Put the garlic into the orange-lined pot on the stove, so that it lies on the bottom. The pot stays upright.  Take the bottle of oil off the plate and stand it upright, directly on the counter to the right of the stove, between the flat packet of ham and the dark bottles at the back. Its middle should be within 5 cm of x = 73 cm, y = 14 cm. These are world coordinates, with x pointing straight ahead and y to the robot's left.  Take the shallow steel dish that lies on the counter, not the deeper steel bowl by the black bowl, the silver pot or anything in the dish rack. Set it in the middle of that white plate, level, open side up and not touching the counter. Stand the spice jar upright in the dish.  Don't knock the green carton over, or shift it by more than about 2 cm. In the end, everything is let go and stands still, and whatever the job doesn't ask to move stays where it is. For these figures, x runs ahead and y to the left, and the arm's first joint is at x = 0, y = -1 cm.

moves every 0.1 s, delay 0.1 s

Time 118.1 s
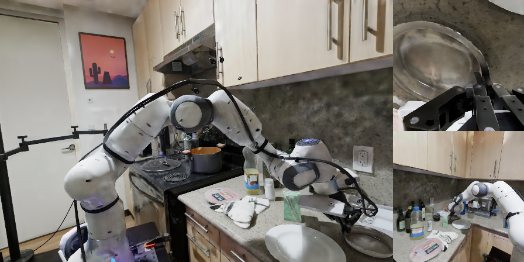C507 R625615410542591504451519585005e493505401

R450463497
R439469496500502500495
R435476496500503500495
R433484497500503499495
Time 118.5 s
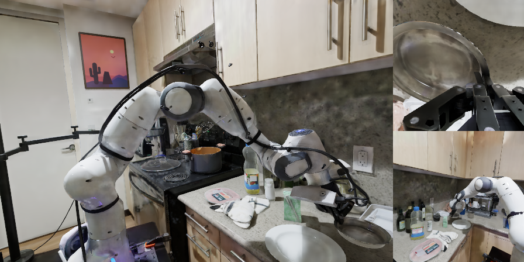C507 R616607409541591504452518586005e487496401

R433489497500504499495
R435492498500504498495
R436493497499504498495
R437494496499503497495
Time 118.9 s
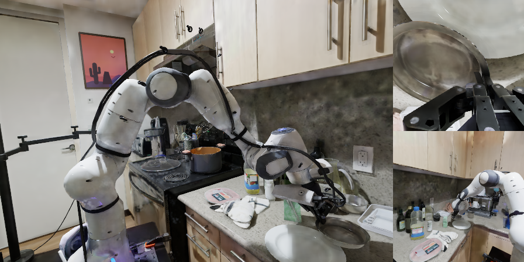C507 R601606409540592504454517587005e479487401

R441493494499503497495
R453492494499503497495
R459490494499503497495
R465488494500503496495
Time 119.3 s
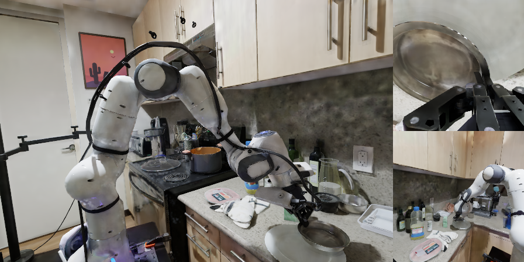C507 R587608409539592502455517588005e472481401

R469488495500502496495
R472489495500502496495
R476489495500502497495
R480489495500502497495
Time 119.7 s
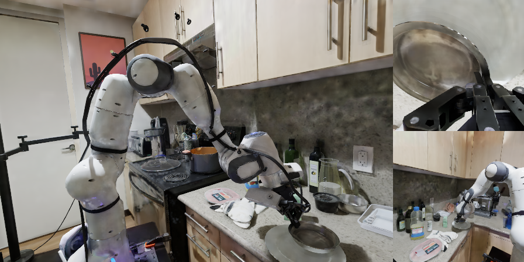C507 R580608409539592502456517588005e468478401

R482488496500502496495
R484488496499502496495
R484489496499502496495
R485489496500502496495
